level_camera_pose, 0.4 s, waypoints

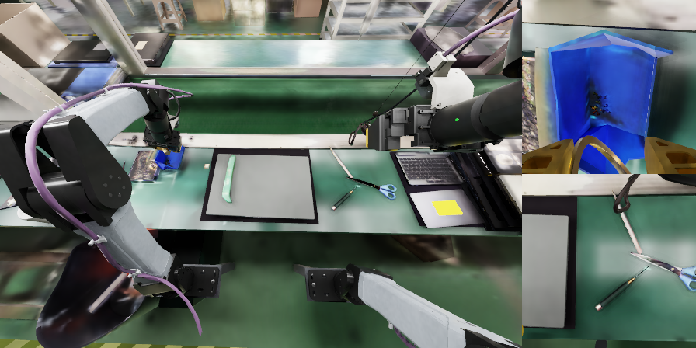R 270 258 207, -1 89 46, 100 2 -1, 93. L -352 476 353, -34 94 9, 94 34 2, 37. Camera 561, -2 89 46, 100 2 0
R567565302499589546600502499093 L412619338466594509594534502037

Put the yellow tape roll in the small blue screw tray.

L411617340461592510592539504032
